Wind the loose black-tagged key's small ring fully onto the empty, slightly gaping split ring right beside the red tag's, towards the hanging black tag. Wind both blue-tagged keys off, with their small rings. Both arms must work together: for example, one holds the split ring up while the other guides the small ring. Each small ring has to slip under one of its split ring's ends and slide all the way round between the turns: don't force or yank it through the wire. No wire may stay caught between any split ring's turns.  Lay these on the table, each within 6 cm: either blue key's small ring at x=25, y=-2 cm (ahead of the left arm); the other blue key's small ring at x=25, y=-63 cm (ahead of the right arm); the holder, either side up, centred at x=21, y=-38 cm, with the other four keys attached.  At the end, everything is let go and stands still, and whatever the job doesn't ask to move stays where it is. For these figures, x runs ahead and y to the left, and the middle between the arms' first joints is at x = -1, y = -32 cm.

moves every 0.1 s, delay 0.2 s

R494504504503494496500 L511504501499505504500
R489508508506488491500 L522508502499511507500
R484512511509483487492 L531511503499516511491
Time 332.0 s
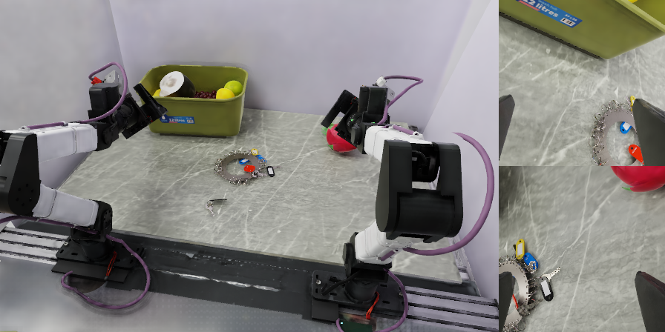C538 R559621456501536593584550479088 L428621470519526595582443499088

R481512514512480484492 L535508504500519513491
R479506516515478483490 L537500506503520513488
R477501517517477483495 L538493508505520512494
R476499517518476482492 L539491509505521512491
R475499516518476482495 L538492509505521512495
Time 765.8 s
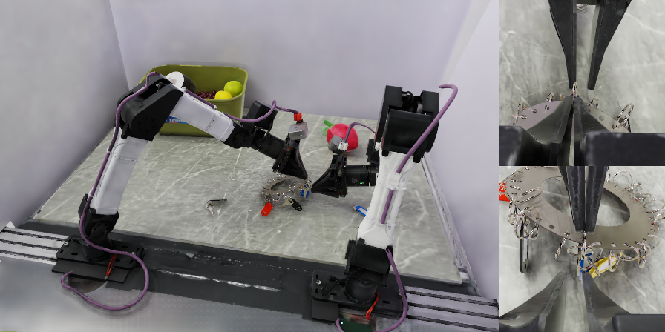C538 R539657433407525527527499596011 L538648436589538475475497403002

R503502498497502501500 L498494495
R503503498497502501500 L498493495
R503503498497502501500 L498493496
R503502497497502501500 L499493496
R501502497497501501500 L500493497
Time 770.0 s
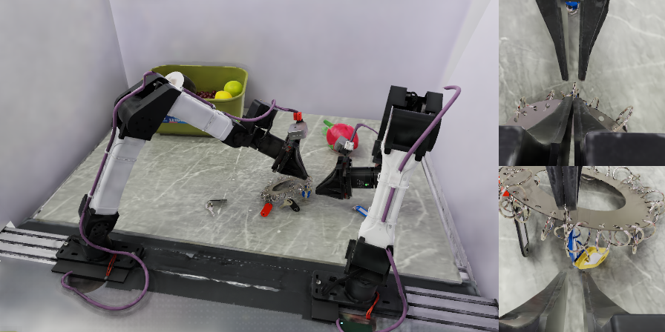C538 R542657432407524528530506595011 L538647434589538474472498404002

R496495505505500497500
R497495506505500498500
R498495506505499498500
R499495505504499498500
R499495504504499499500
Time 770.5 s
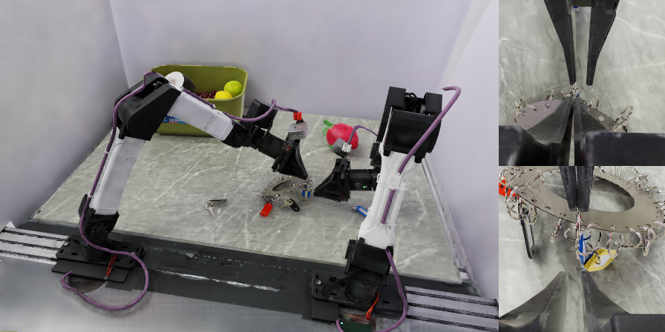C538 R541658431407525529531505595011 L538647434589538474472498404002

R499495505504499499500
R500495504504499499500
R500495504504500499500
R501495504503500499500
R501496503
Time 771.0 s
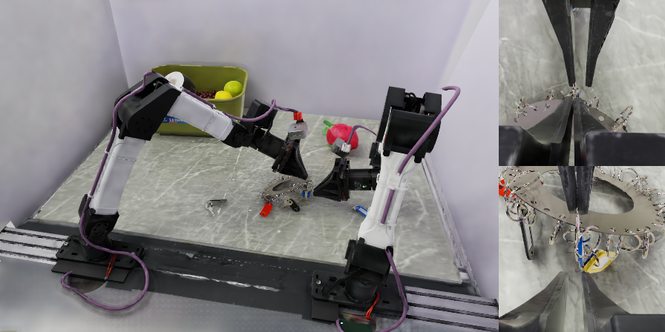C538 R541658431407525529530504595011 L538647434589538474472498404002

R500499501
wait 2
R499497497
R499493493
R496492492500500500489
R493492492499500501489
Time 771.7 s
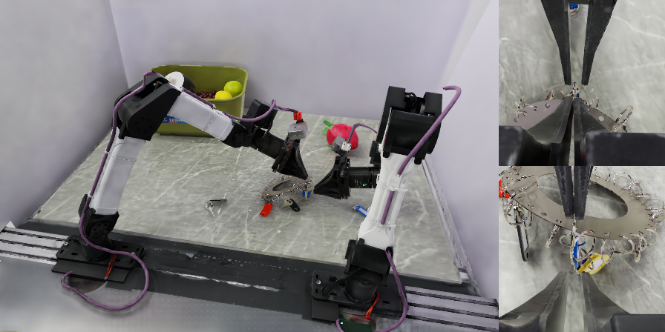C538 R541656432408525529530501595011 L538647434589538474472498404002

R493495492499500501495
R491500493
R492502495
R493501496
R496500498
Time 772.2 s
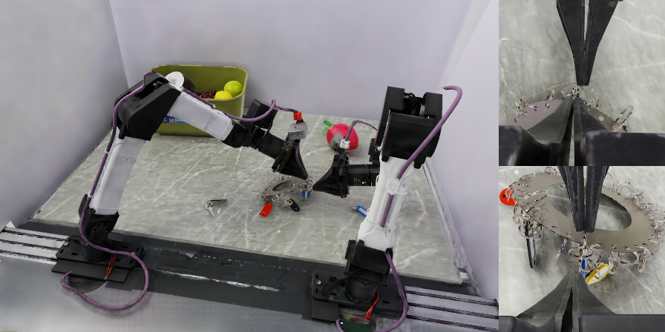C538 R539654431408525529530500595000 L538647434589538474472498404002

R498500498
R498501497
R498501496
R498501496
R498500497
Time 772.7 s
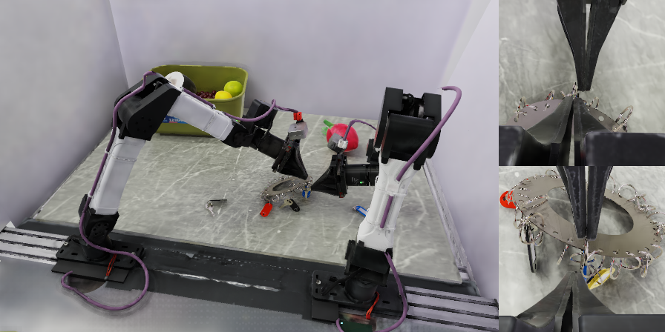C538 R538654431408526529530500595000 L538647434589538474472498404002

hold
hold
hold
hold
hold
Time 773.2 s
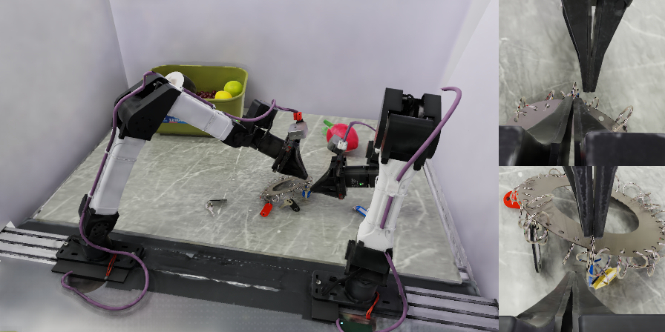C538 R538654430408525529530501595000 L538647434589538474472498404002

hold
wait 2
R499501501
R499501503
R499500505
R500500507
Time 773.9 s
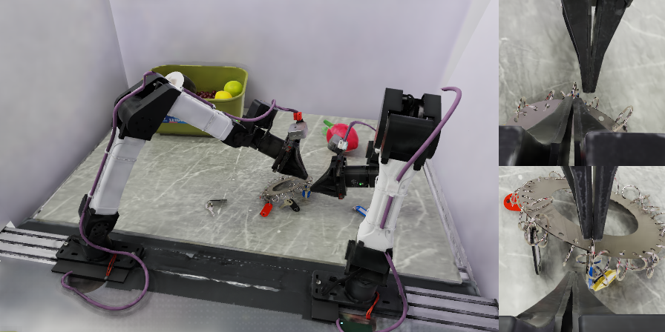C538 R538654430408524529530501595000 L538647434589538474472498404002

R501500508
R502500510
R504500512
R505500513
R506501514
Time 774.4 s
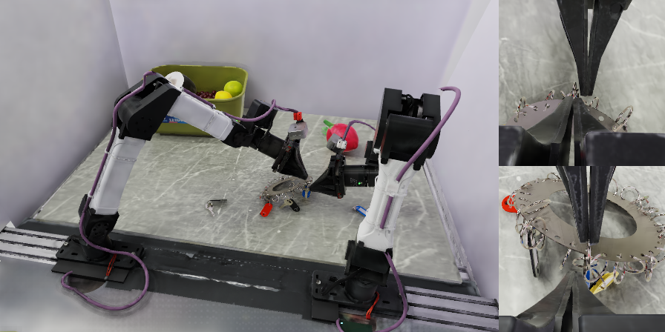C538 R537654431408524529530501595000 L538647434589538474472498404002

R505502512
R506502511
R506502511
R506502510
R506502510
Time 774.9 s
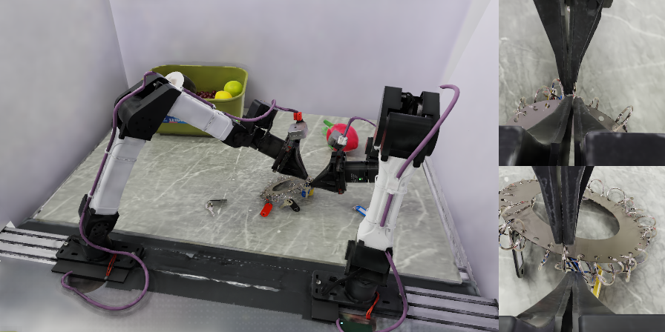C538 R539653435408524529530501595000 L538647434589538474472498404002

R505502507
R504503505
R504503504
R504503504
R504503504
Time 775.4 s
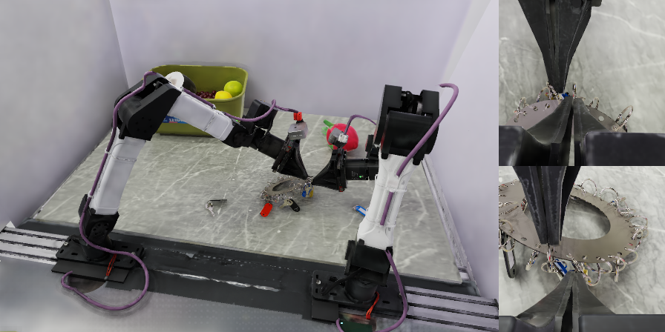C538 R539653437407524529530501595000 L538647434589538473472498404002

R503503503
R503502503
R502501503
R502500502
R501500502
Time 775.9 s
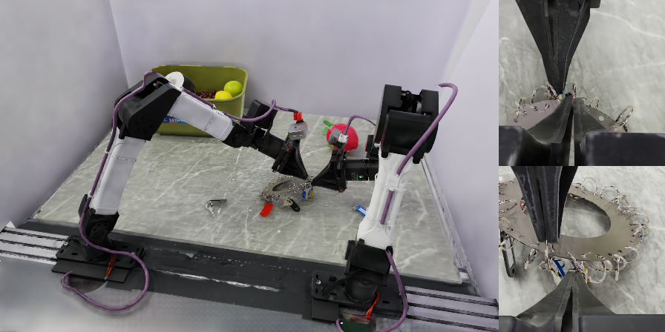C538 R539654437407524528530503595000 L538647434589538474472498404002

R501500502
hold
hold
hold
hold
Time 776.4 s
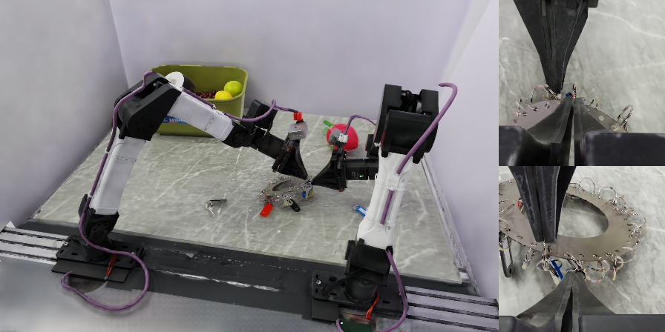C538 R540654438407524528530501596000 L538647434589538474472498404002

hold
hold
hold
hold
hold
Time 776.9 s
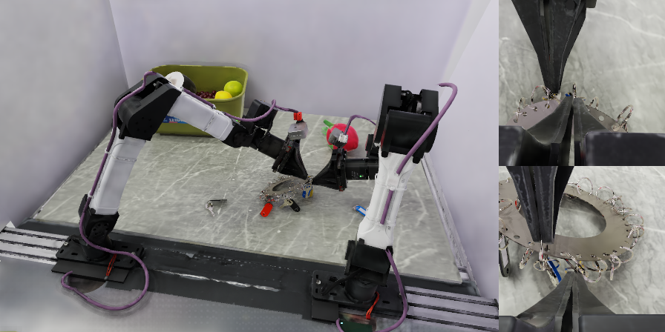C538 R540654438407524529530500596000 L538647434589538474472498404002

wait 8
R501500497500500500514
R501500494500500500506
R502500492500500500508
R502501490
R501501489500499500508
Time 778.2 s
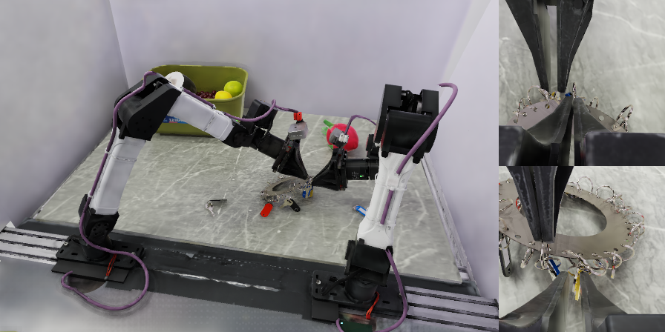C538 R540654438407524529530502595007 L538647434589538474472498404002

R500501488500499499506
R499502490
R498503492
R499502494
R500501496
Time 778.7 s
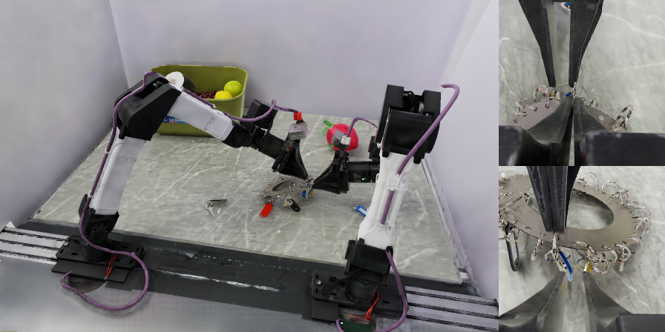C538 R541654435407524529531502595013 L538647434589538474472498404002

R500501497
R500501497
R500501497
R500501497
R500500497
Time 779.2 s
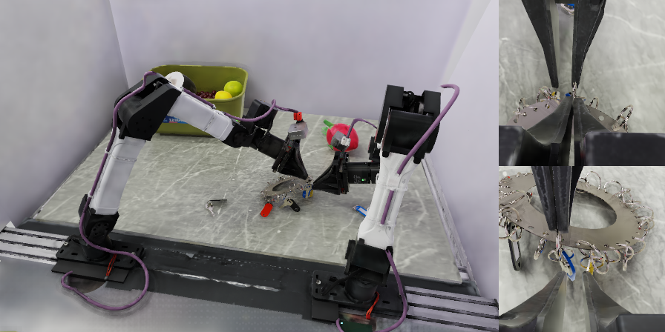C538 R540655435407524529530502595013 L538647434589538474472498404002

R500500498
hold
hold
hold
hold
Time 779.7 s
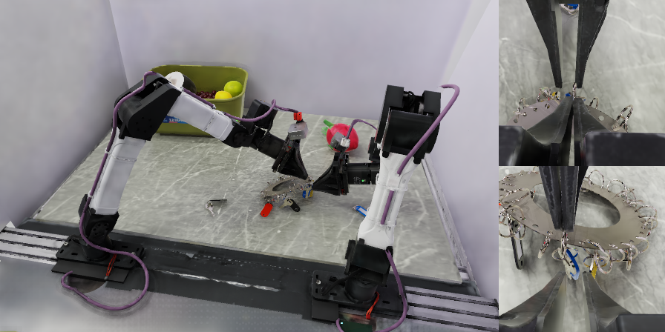C538 R540655434407525528530501595013 L538647434589538474472498404002

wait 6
R501500500500498501500
R502501499500496501500
R502503500500497501500
R502507501
R498508500
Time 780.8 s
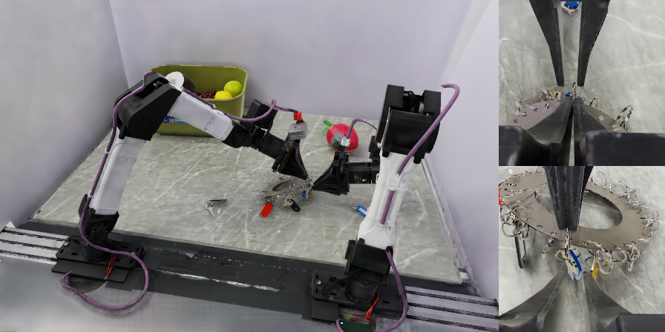C538 R541654434407524527528501596013 L538647434589538474472498404002

R496508501
R495508502
R494508502
R493507502
R492505502
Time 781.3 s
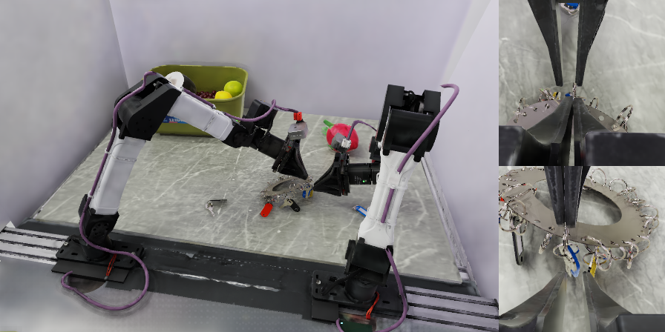C538 R541655434407524527528500596013 L538647434589538474472498404002

R492503503
R494501504
R495499505
R496499504
R496499503
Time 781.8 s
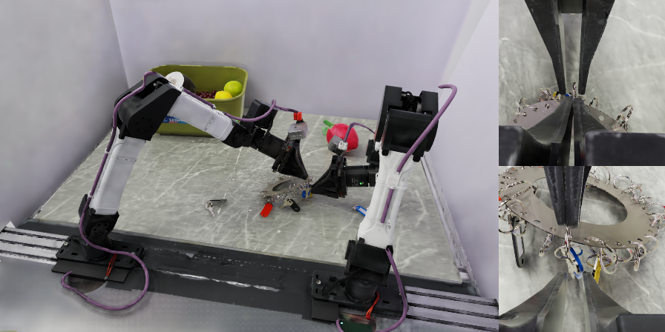C538 R539657434407525527528502596013 L538647434589538474472498404002

R496499502
R496499502
R497498502
R498498502
R499498501
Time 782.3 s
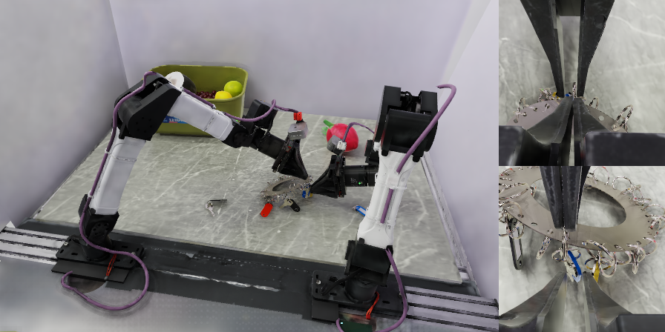C538 R539658434407525526528502596013 L538647434589538474472498404002

R499498501
hold
hold
hold
hold
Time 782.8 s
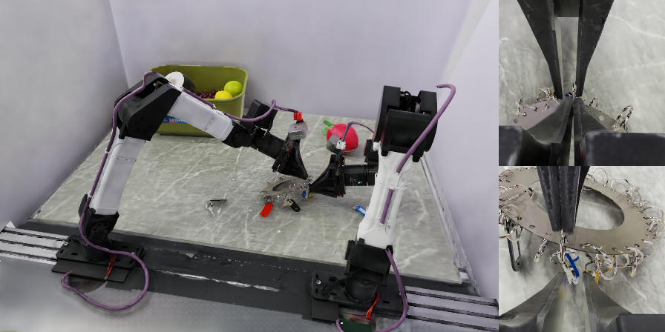C538 R539657435407525526527501596013 L538647434589538474472498404002

hold
hold
hold
hold
hold
hold
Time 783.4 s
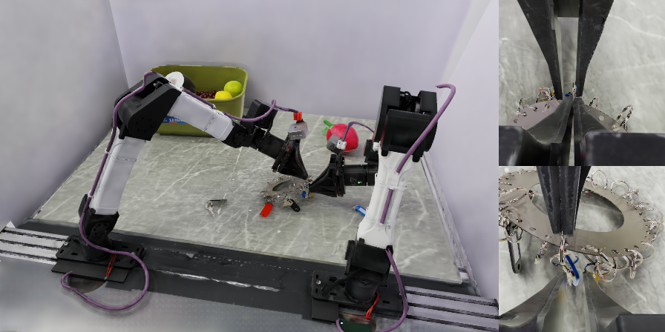C538 R538657435407524526528501596013 L538647434589538474472498404002

hold
R500500499
R499501498
R498501498
R498501498
R499500500
R499500501
R500500501500500499494
R500500501500500499494
hold
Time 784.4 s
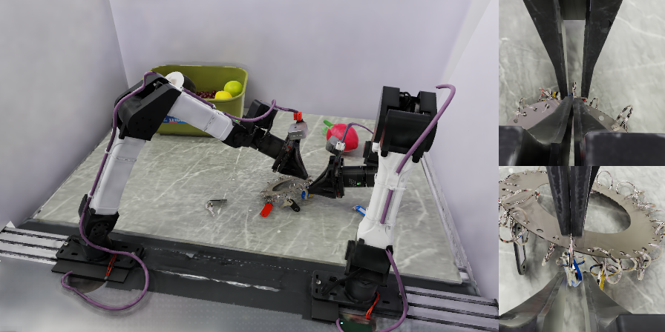C538 R537657434407524526527502596012 L538647434589538474472498404002

R501500502
hold
hold
R501500501501500499495
R501500500500500499495
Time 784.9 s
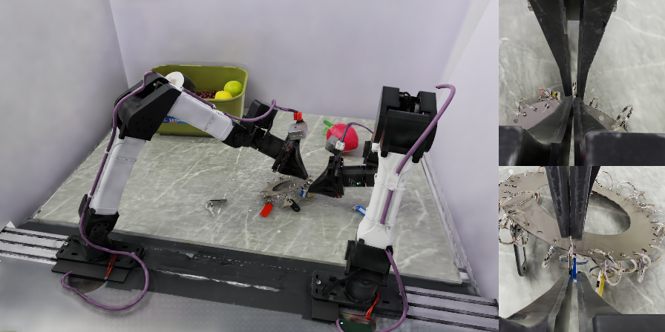C538 R537657434407524526527502596005 L538647434589538474472498404002

hold
hold
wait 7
R500501500500500500514
R500501499500500500506
R500501499500500500505
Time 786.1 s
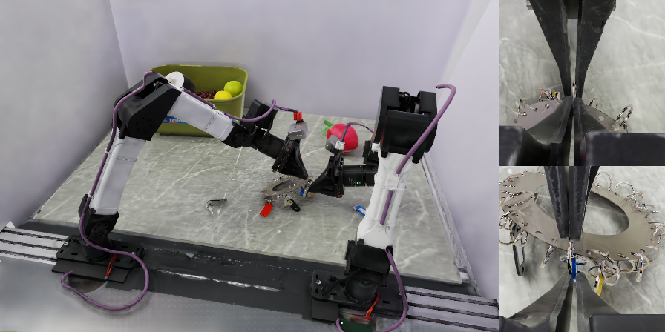C538 R537657434407525526527501596004 L538647434589538474472498404002

hold
hold
hold
hold
hold
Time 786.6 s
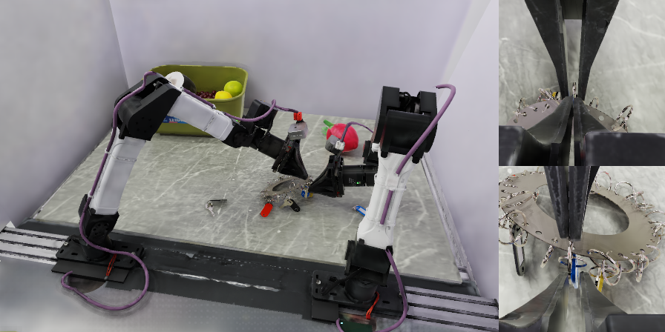C538 R537657434407525526527501596009 L538647434589538474472498404002

hold
hold
hold
R500500499500500500491
R500500500500500500491
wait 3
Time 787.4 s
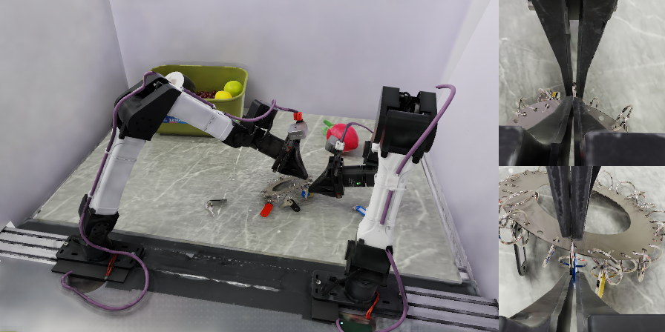C538 R537657434407525526527502596003 L538647434589538474472498404002

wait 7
R502499499496501501498
R504498498493503501498
R506497497490504502498
R507496497488505502498
R508495497482506503498
R508494498478507504498
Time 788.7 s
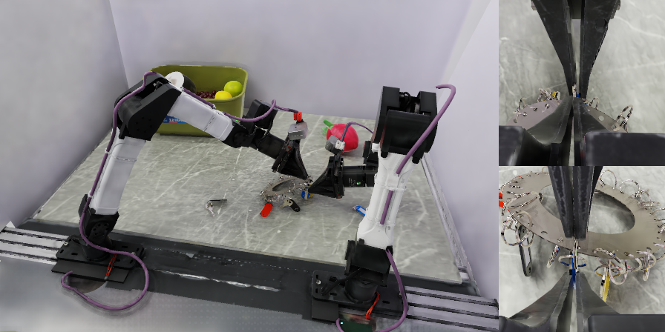C538 R537657433407525526528506596003 L538647434589538474472498404002

R508494499475507505498
R508494498473508506498
R507495498471508508498
R505497497470509509498
R505498497469509510498
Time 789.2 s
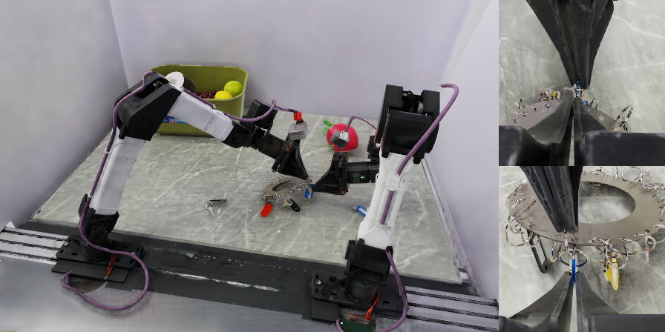C538 R540654432408527527534528590003 L538647434589538473472498404002

R505497497470509509497
R505497499470509509497
R504497499470509509497
R504496499470509510497
R504496499470509510497
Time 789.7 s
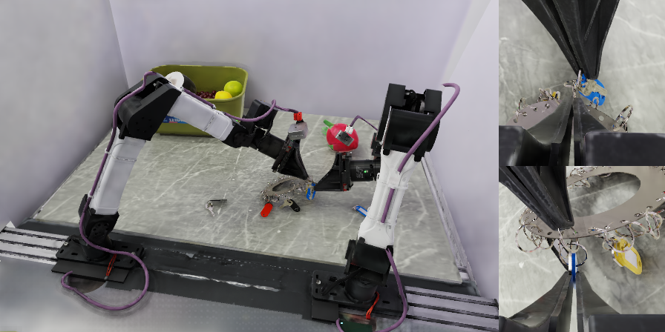C538 R541653431408527527538557573004 L538647434589538473472498404002

R504495500470509511497
R504495500470509511497
R503494501471509511497
R503494501471509511497
R502493502471508512497
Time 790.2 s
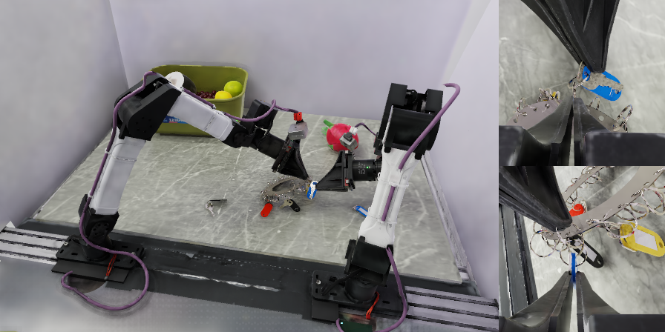C538 R542651431408526528536582544004 L538647434589538473472498404002

R502493503471508512497
R501492503471508513497
R501491503471508513497
R501489503471508514497
R501488504471509514497 L499501502
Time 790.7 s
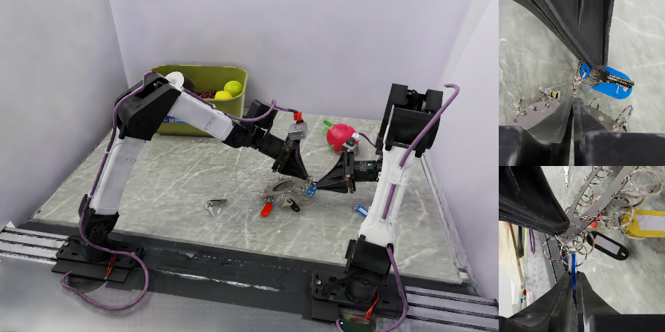C538 R542650430407526527531593518004 L538647434589537473472498404002

R500489504477507512497 L499501501
R501490504484506509497
R501491504489505508497 L499502500
R501492504492504507497 L499502500
R501492505494504506497 L498503501
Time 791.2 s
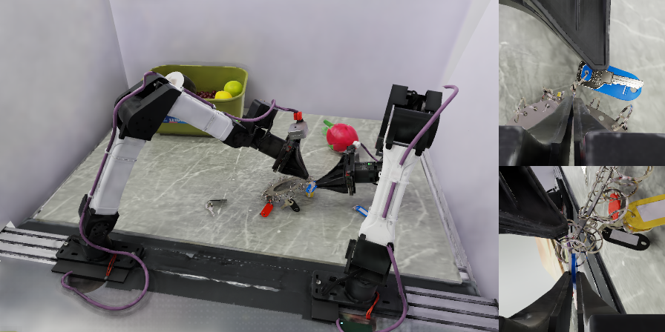C538 R542649430407525525525597495004 L538646434589537473471499404002

R501492505494504506497 L498503501
R501493505496504506497 L499502500
R501493504498503505497 L499502500
R501494504500503504497 L499503500
R501494504501502503497 L498503500
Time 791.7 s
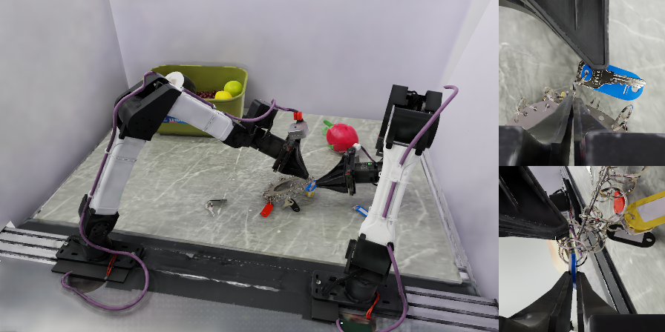C538 R542648431406524525522597488004 L538646434589536473471499404002

R500495503502502502497 L498503500
R500496503 L498503500
R499497502 L498503500
R499497502 L498503499
L498503499
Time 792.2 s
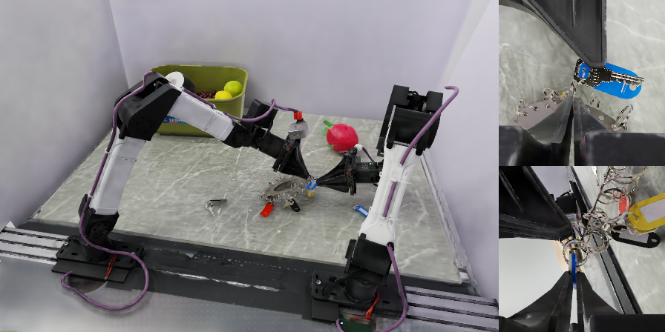C538 R542648431406522527519597487004 L538646434589536473471499404002

R500502499 L499502499
R500503498 L499502499
R500503498 L499502499
R500503498 L499502500
R500503498 L499502499
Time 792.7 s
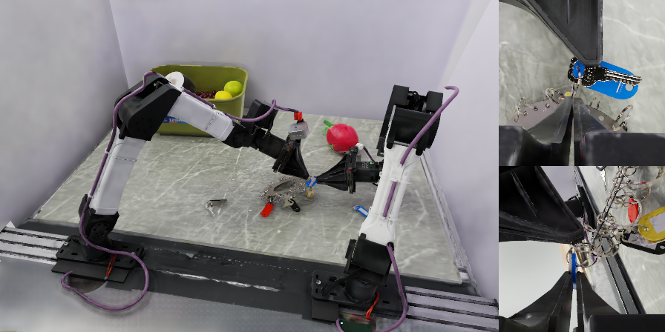C538 R542646432406520529517598488004 L538646434589537473472499404002

R500503498
R500503498
R500503498
R500502498
R500502498
R500502498
R500502498
R500502499
R500502499
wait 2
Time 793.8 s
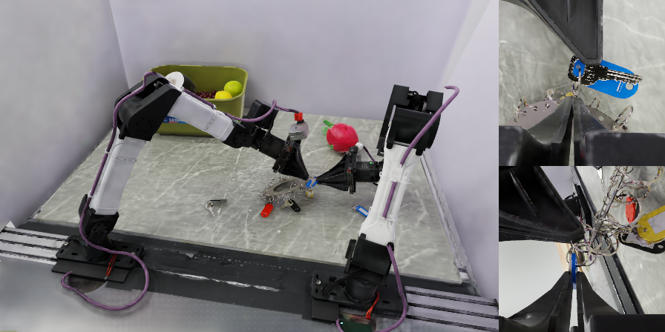C538 R542647432406521528518598488004 L538646434589537473472498404002

hold
hold
hold
hold
hold
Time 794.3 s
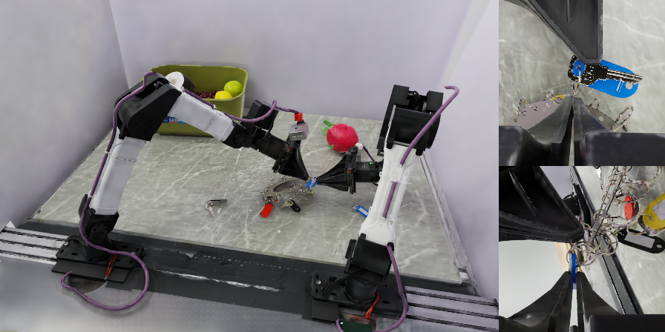C538 R542647432406521528519598488004 L538647433589538473472498404002

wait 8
R498498501497499502497 L500499500500502500499
R496497502495499504497 L500499501500503500499
R495496504493499505497 L500499500500504500499
R495496507492499507497 L500499501500505500499
R496496508494499506497 L501499501499506500499
R497496509495500505497 L501498500499507500499
